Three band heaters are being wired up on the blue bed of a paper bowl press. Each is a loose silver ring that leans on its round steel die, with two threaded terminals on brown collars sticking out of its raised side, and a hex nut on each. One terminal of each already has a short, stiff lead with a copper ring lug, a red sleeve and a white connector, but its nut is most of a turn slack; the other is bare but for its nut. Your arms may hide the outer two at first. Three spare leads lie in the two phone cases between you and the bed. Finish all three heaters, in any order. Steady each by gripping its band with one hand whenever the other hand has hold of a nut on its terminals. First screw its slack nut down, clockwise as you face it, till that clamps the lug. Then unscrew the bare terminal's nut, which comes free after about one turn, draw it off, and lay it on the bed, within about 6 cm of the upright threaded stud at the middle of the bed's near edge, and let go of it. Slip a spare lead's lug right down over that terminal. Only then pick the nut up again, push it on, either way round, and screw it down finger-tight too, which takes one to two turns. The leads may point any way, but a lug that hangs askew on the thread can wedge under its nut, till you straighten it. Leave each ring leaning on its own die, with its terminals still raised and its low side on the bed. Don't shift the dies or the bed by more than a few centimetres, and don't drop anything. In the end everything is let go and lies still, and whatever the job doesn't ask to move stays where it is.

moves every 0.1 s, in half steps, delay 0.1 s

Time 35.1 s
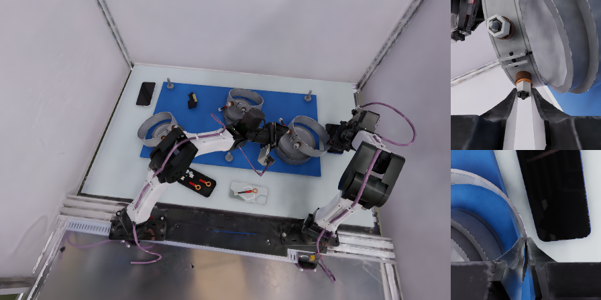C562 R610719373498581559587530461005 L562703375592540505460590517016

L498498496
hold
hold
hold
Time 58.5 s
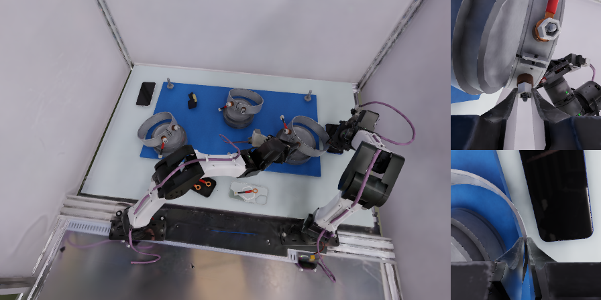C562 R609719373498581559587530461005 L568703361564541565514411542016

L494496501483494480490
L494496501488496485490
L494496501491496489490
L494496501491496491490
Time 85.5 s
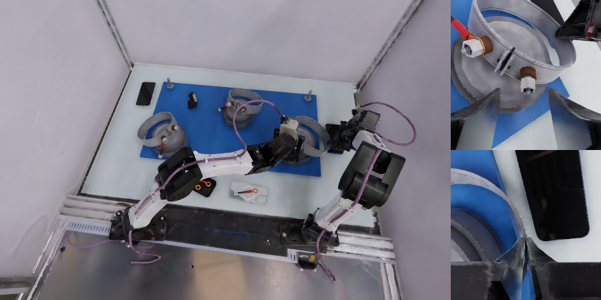C562 R610719372499581558587530461005 L569702359565541564576468444058

L502492500
L502494500
L500494500
hold
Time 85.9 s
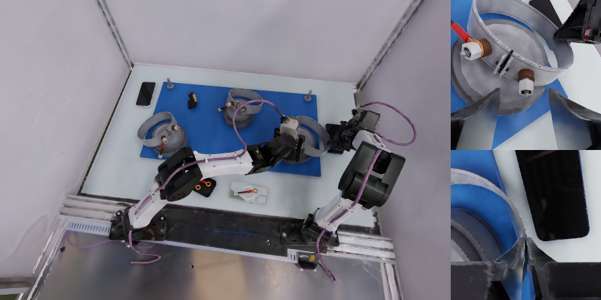C562 R610719372499581558587530461005 L569701360565540565576467444058

hold
hold
L500496498505504507460
L502496498512508515460
L502494498512506513460
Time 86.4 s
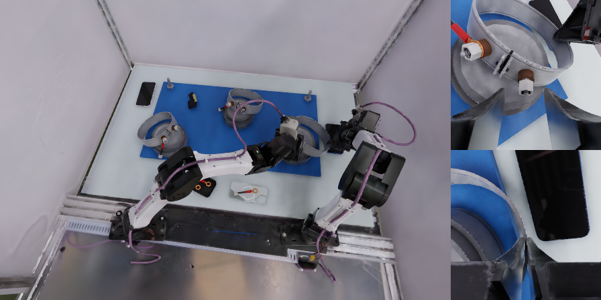C562 R610719372499581558587530461005 L569701360565540565576469443019

L500496498509504511481
L500502498505502507485
L500502500503502506486
L497504504491494493485
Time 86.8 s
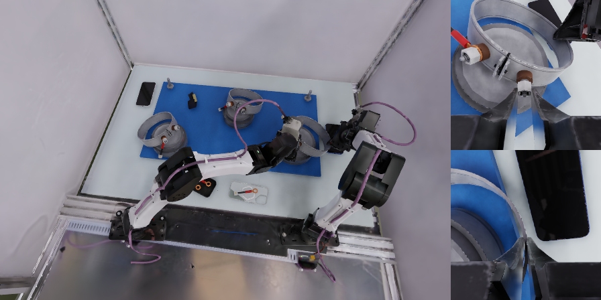C562 R610719372499581558587530461005 L570700359565539565576473440015

L495502507480488482490
L495502507457476461490
L496502502439466443490
L496502500425460426490
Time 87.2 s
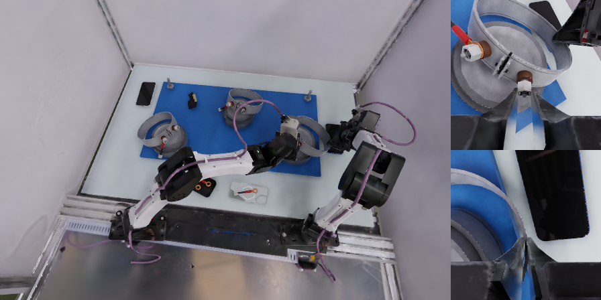C562 R610719373499581559587530461005 L570700360564540566577459450015

L494502499418456419490
R498502496 L494500499427462426490
R498502496 L494498499432466434490
R498504496 L493496495448478452490
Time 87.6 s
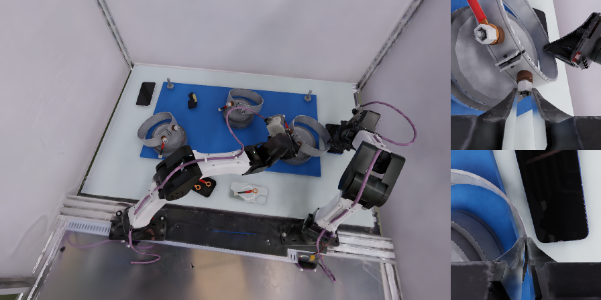C562 R611718373499580559587530461005 L569701360563539567566428480017

R498502496 L495494489462488466490
R498504496 L492492487473494477490
R498502496 L492492487480496482490
R498504496 L492492487484498486490
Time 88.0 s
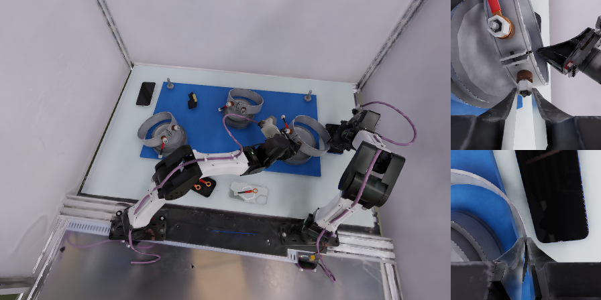C562 R611718373499580559587530461005 L569701360563539567559420491017

R498502496 L492492487485500490490
R498502496 L492492487487500491490
R498502496 L492492487487500491490
R498502496 L492492487487502491490
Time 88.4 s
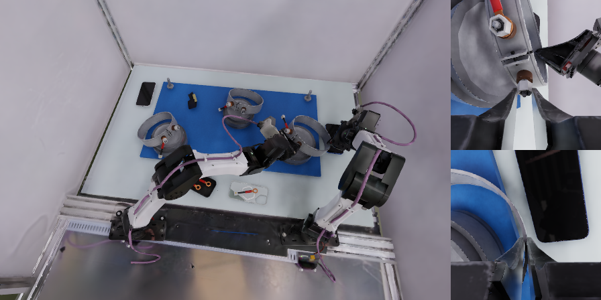C562 R610719373499581559587530460005 L569701360563539567557419493017

L494494487487502493490
R504500502 L499494488491504495490
R506500501 L501494490494504499490
R506500501 L499494492
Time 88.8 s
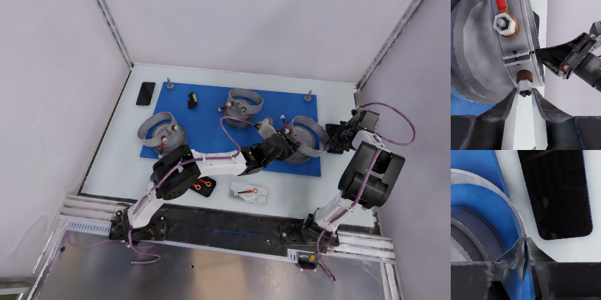C562 R609719372498581558586531460005 L568701360564540565554416498017

R506500503 L500494496
R508500503 L500494498
R509500505 L500494500
R509498505 L500494500
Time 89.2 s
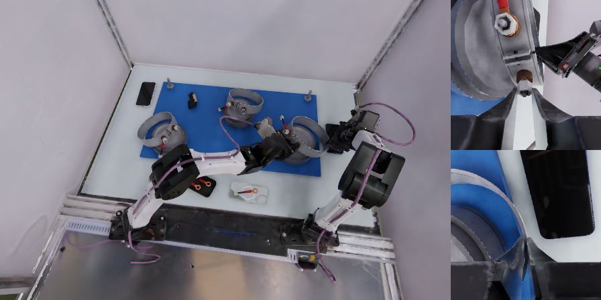C562 R609719372497582558587531461005 L568701359564541564555416499017

R507498505 L502494502
R507498505 L502494502
R507498505 L502496502
R507498505 L502496502
R507498505 L502496502
R507498505 L502496502
R507498505 L502496502
R507498505 L502496502504500500540
R507498505 L500496502504500500540
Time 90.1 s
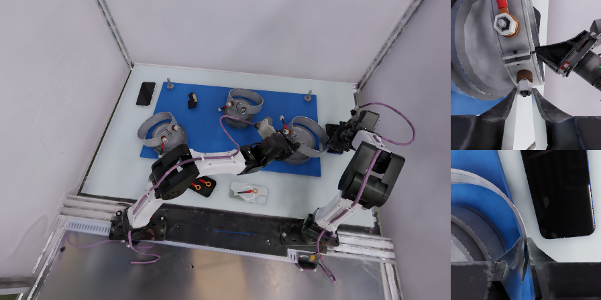C562 R609719372497581558587531461005 L568701359565542564555417498020

R506498503 L500494502502498498538
R504500502 L501498506
R504500502 L499504508
R502498504 L499506510
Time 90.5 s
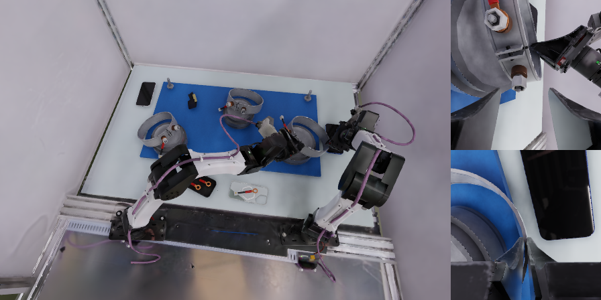C562 R609719372497581558587531461005 L568699358566541563555417496058

R502498504 L499506508
L499506508
R504500502 L499506506
R504498502 L498504504
L498506502505502505500
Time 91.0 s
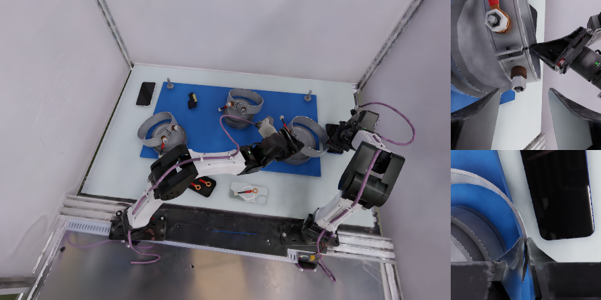C562 R609719372497581558587531461005 L568699358566540564554416497058

L498510502511506511500
L493506495521512522500
L488500487530518531500
L488498487555532556500
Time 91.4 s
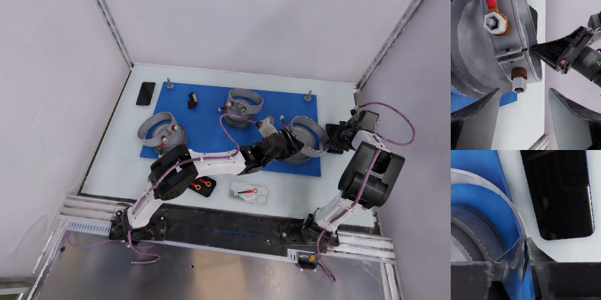C562 R609719372497581558587531461005 L567700358565540564561421487058

L491496489578544577500
L493492491596554595500
L495488495605560604500
L494500497592550594500
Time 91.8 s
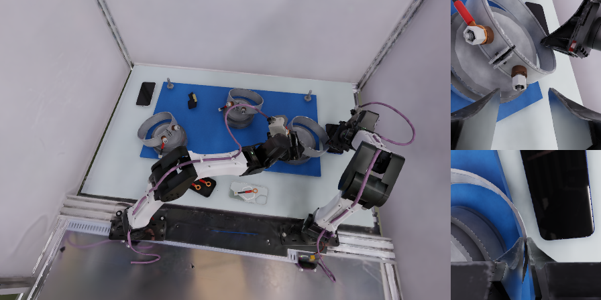C562 R609719372497581558587531461005 L568696357567537565574453451058

L492516499574540582500
L490534501557530570500
L493544505548526563500
L497552508541522558500
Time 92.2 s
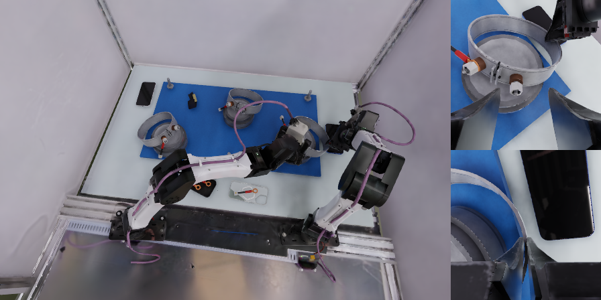C562 R609719372497581558587531461005 L569692356568534565571495429058

L501560512539520556500
L501560508526516545500
L501558510516512534500
L499552512509506525500
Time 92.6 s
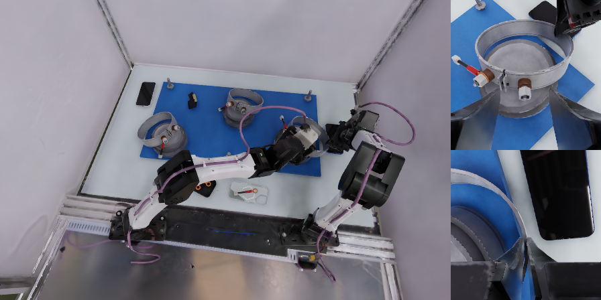C562 R609719372497581558587531461005 L570694358566536566564518425058

L502548514506504519500
L505548511502504516500
L505552511500504516500
L501550508500502514500
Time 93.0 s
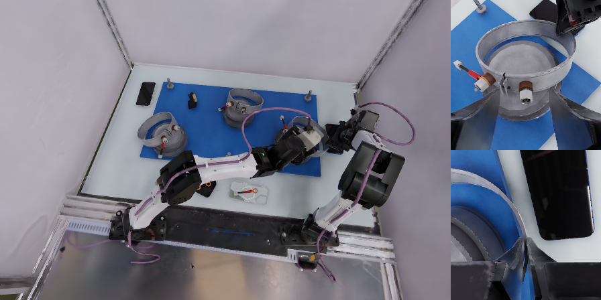C562 R609719372497581558587531461005 L571694359567535566562521425058

L499550506498502514500
L495548507497502512500
L495548505497502512500
L495548505497502512500
L495548505497502512500
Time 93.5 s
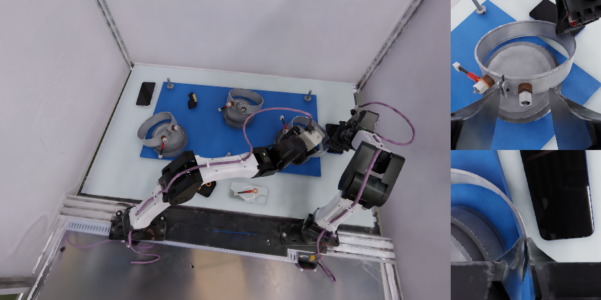C562 R609719372497581558587531461005 L572695359567536566562522425058

L495544505497502512500
L495534505497502510500
L497516504
hold
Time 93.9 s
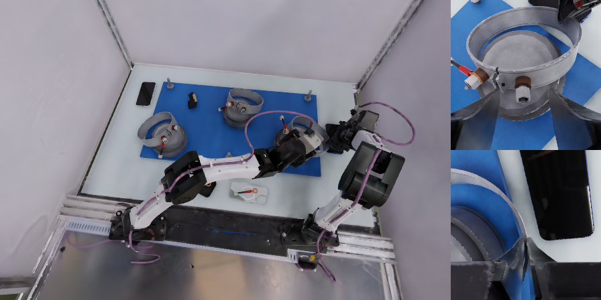C562 R609719372497581558587530461005 L570702359564541565560525424058

L504488500
L506488497
L504490498
L502494498
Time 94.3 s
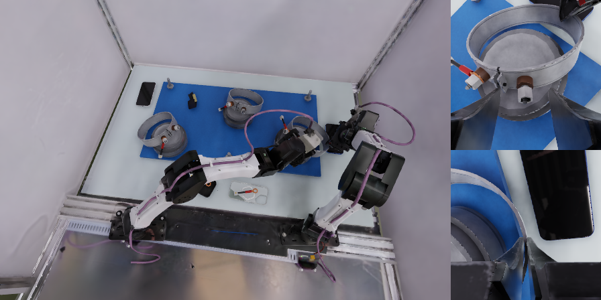C562 R609719372497581558587530461005 L571701360565541564560525424058

L502496498
L502496498
L502496498
L500496498
L500496498
L497498494500498498500
L495498489
L494500485500498496500
L494500487
L493498491
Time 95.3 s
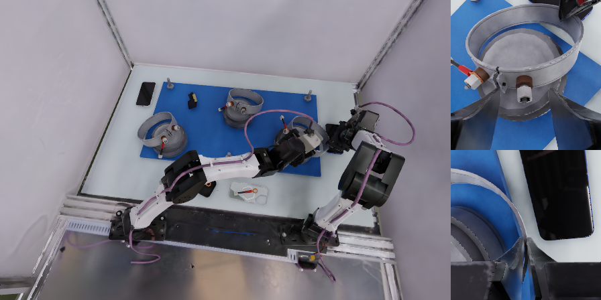C562 R609719372498581558587530461005 L570703359564542564560525424058

L495486493499498494500
L497484494499498494500
L497484494499498494500
L497484492499498494500
L497484492499498494500
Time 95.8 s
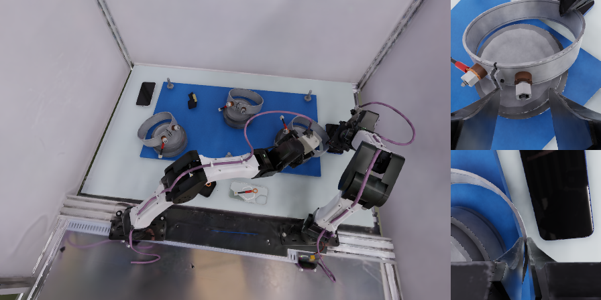C562 R609719372498581558587530461005 L570704359564542564560525424058

L497480494501498494500
L502476498501498494500
L502480502
L500490504
